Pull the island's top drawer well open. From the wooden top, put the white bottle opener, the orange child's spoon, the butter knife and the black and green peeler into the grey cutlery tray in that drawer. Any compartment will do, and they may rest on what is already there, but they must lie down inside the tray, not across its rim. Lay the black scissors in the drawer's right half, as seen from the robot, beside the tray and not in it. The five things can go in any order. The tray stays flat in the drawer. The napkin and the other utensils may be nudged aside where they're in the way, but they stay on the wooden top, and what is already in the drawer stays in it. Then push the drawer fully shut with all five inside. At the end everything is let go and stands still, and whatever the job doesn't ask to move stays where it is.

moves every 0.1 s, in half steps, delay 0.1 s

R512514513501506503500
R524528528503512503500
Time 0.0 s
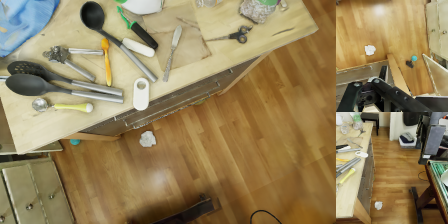C581 R437595193488599491403486478088e510518099

R546554555505524508500
R566574577509534512500
R583592594509542516500
R589602600508548518500
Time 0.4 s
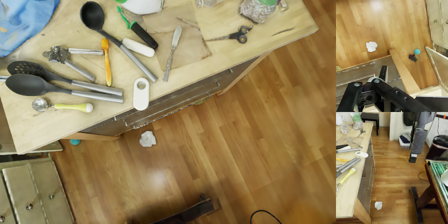C581 R445604203483599497402483490088e510518100

R590606603510550519500
R590606603510550519500
R588606604510552519500
R588604604510552519500
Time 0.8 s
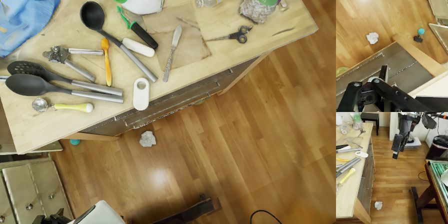C581 R459620219475596508405474514088e509517106

R589604607512550519500
R590606609512550519500
R594608611512550519500
R595608613511550517500
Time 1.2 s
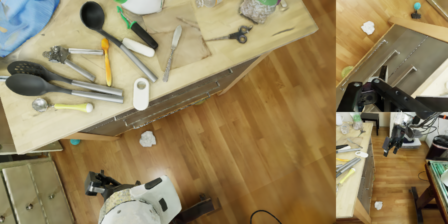C581 R472635234468592521415462538088e507518120

R596610616512550515500
R594608621512548515500
R593608630512548515500
R596610635512548513500
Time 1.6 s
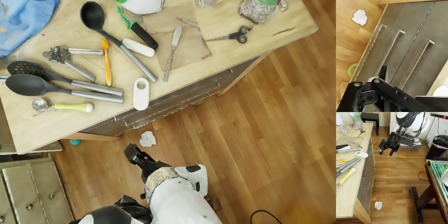C581 R486651248467588534433452556088e503522138

R599612638512548513500
R599612638512546513500
R590604628513542511500
R580596618512538509500
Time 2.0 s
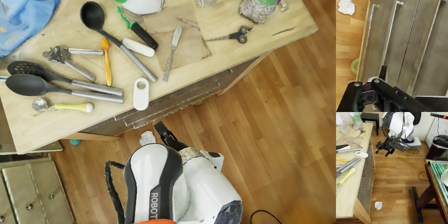C581 R500666264470583547452445568088e502531157

R563574597510530508500
R547556581509522505500
R532538565507516505500
R523524553508512503500
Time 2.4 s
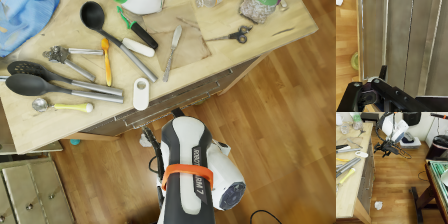C581 R509677274474581553464441573088e503541169

R519516543506510502500
R517512536506508502500
R514508526504504501500
R511504521
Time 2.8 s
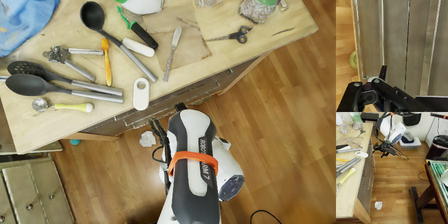C581 R511679278475580555468440573088e503544173

R509500516
R506498513
R504498512
R504498512
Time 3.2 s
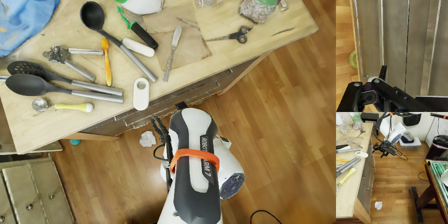C581 R511679279475580555468440573088e503545174

R503498510
R502500507
hold
hold
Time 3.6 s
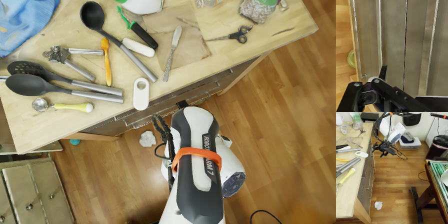C581 R512679280475579556469439573088e504545174

hold
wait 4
R495516513
R488532528
R482554544
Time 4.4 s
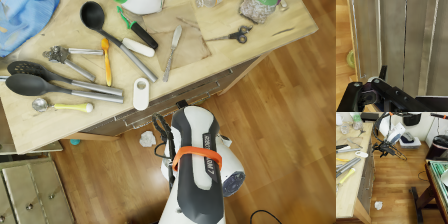C581 R511680281475579556469439572088e504547176

R476570555
R477574558
R480572555
R486562546
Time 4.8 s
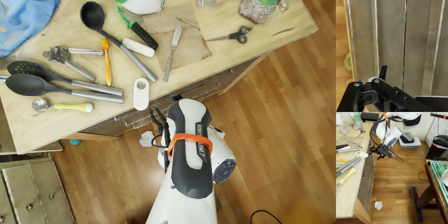C581 R508689287474579556468438572088e503555181

R491552537
R492542527
R495534519
R499524508
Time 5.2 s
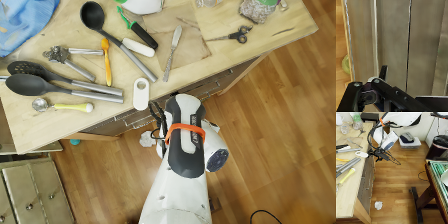C581 R506696291473579556469438572088e502562185

R503514499
R504508489
R507508481
R513508469
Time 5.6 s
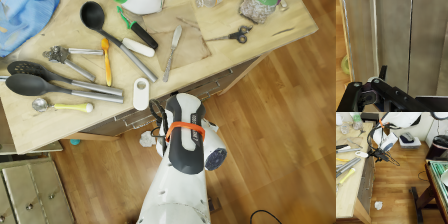C581 R506697292474578557470437572089e502563186

R518506456496500494500
R528506436494500494500
R535506415489500494500
R547506389488500493500
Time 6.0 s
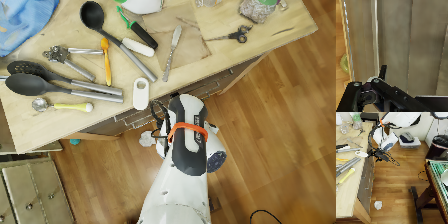C581 R508697290475578557469438572089e502562185

R554504369486500493500
R564504347485502495500
R570504332483502494500
R575502317482500496500
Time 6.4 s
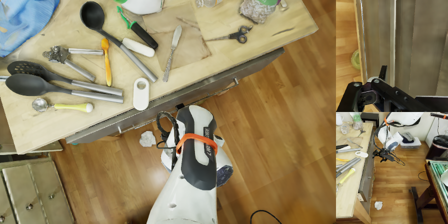C581 R514697276477581554467442574089e504555181

R578502309482500496500
R576500306482500496500
R574498308482500496500
R569496310484500496500
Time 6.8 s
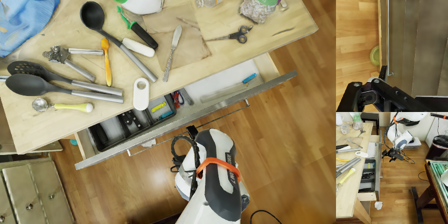C581 R525698253480586548465448578089e507547176

R560490316486500497500
R553484324488500498500
R549476330490500498500
R543470347491498501500
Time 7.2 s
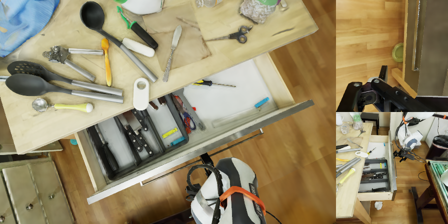C581 R537701229484590540464457583089e511542171

R538468359493498502500
R531466379495498502500
R523468396497498503500
R516468414497498503500
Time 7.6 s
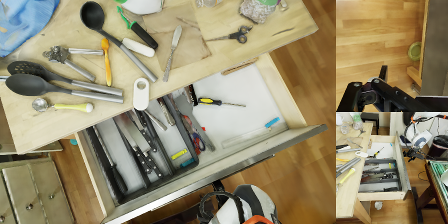C581 R545700209487593535464462585089e514538166

R511470429
R503472446
R498474459501496503500
R493474472
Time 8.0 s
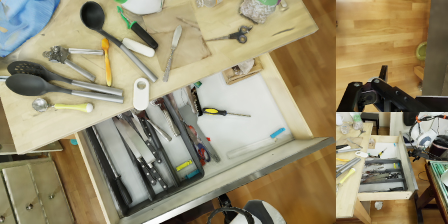C581 R548699201487593533464464586088e516536164

R491476484
R489476490
R490478492
R490478492
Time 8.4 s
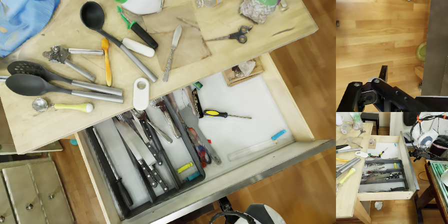C581 R548699200487593533463464586088e516535162

R490478492
R493480491
R495486492
R496492494
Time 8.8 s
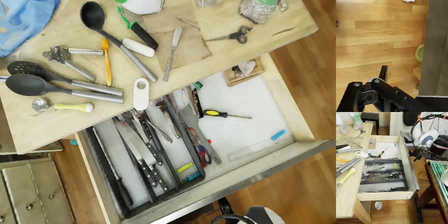C581 R547697199486593534462463585088e516533160

R497498497
hold
R500506500
R501506503
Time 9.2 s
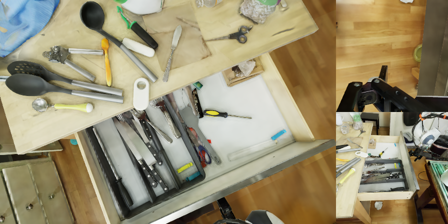C581 R547696198485593535463462585088e516532159

R501506503
R501506503
R501506503
R502506501
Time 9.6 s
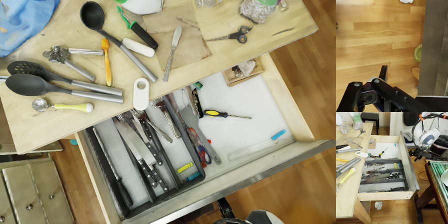C581 R546696198485593534463462585088e516532159

R504506501
R504506501
R504506501
R504506501
R504504501
R504502501
hold
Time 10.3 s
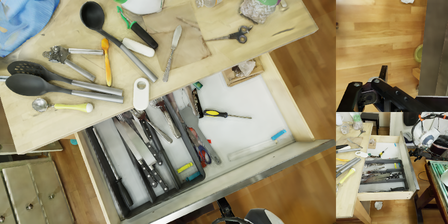C581 R547697198485593534463463585088e516533160

hold
hold
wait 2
R503480492
R505460485
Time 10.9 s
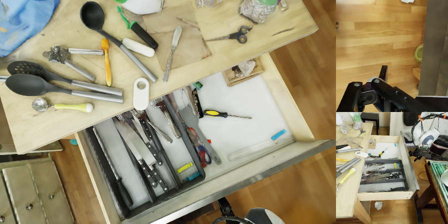C581 R547697199485593534463463585088e516532159

R507420481
R503382480
R495340483
R487312489508502501500
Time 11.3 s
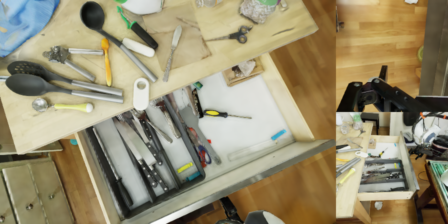C581 R551688197485594529462467586088e516527148

R469304504511498500500
R453306517511494500500e471450217
R431328543508482496500e459472279
R418348568505474491500e451486342
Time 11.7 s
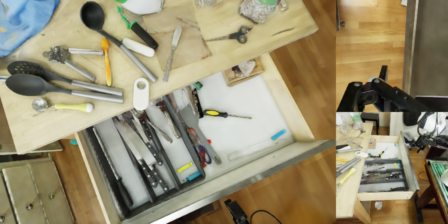C581 R548665201484594529458467585088e515519123

R403386591502466490494
R399428602496460488494
R402462611491456488492
R407480622488454487500
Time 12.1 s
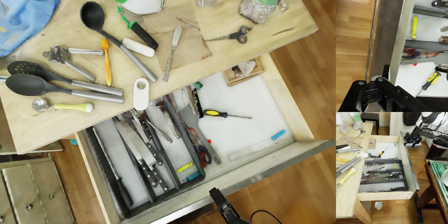C581 R532649217485595528441469574082e510517113

R407490632486452486495
R408494637484452486500
R407496641483452488495
R408496643483452488500
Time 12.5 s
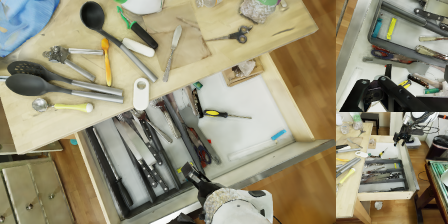C581 R517645235487597520422478558077e509519126

R409494646485452488495
R408494648485452488500
R408492648486452486495
R406492647484452486500
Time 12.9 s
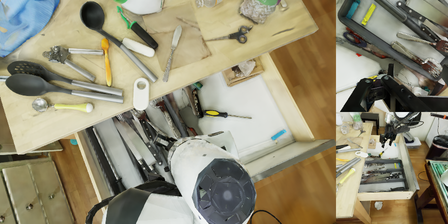C581 R502643255491599512409487538071e507523142

R410492644486454486495
R412492643485456488500
R427496625486462491500
R442498607488466491500
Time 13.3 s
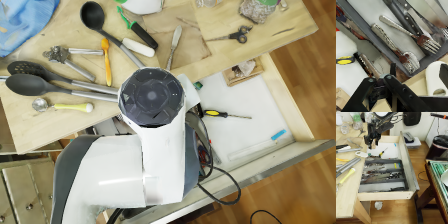C581 R487640274496600505402495519066e504532158

R459500585489470494500
R470498570491474495500
R478496554492478497500
R482494544494482498500
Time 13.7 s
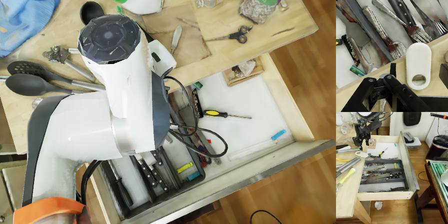C581 R481640285499600502400499508066e501540169

R486494533494484498500
R489496526494486498500
R494496517494488500500
R498498510496490501500
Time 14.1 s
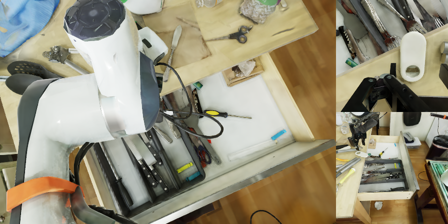C581 R479640289501600502400501505066e500544172

R502498505496492501500
R504498501496492501500
R503496499496492501500
R503496499496492501500
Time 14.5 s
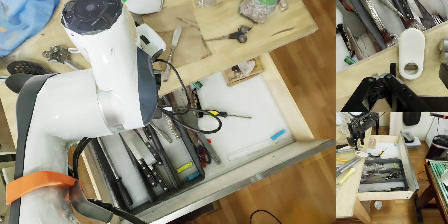C581 R479640289501600501400501504066e499545174

R503498499497494501500
hold
hold
hold
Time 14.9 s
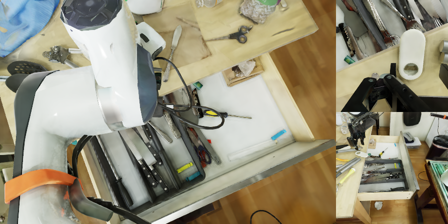C581 R479640289501600500400501501066e499546174

hold
hold
hold
hold
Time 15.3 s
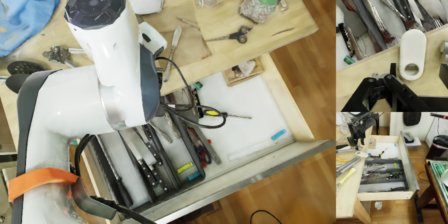C581 R479640289500600500400500501066e500546174

hold
R499516502
R499536502
R499552504
R498564506
R499562508
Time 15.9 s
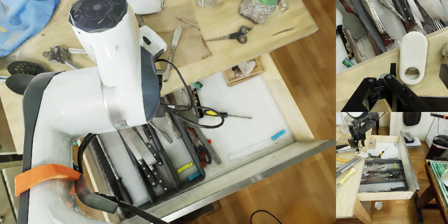C581 R479645289500600498400500501066e500548176

R500558506
R501548504
R501540504
R501528503
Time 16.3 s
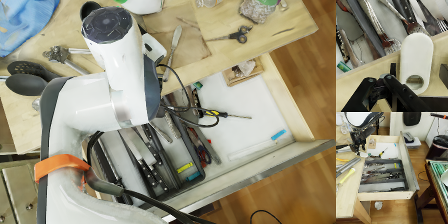C581 R479653290500600498400500501066e499551178

R501522503
R502514501
R502510501
R502506501
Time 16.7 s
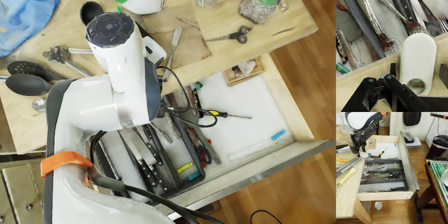C581 R478655290500600498400500501066e499552179

R502504501
R502504501
R502504501
R503504497
R504502495
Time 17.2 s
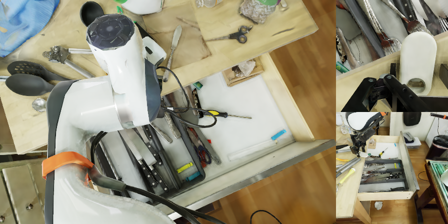C581 R478656290500600499400500501066e499552179

R504498495500502500460
R502494494500502500460
R499492496500502500460
R496498494500502500460
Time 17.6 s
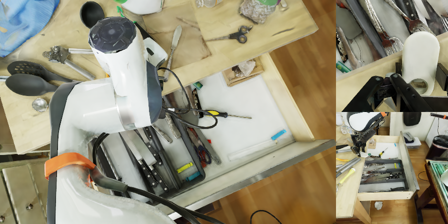C581 R479656290500600500400500501048e499551178

R496500494500502500460
R496500499500502500460
R498498499500502500460
hold
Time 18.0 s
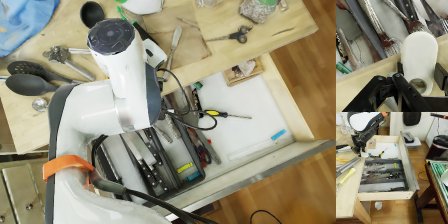C581 R479656290500600500400500501048e499551178

hold
hold
R499478497
R500456494
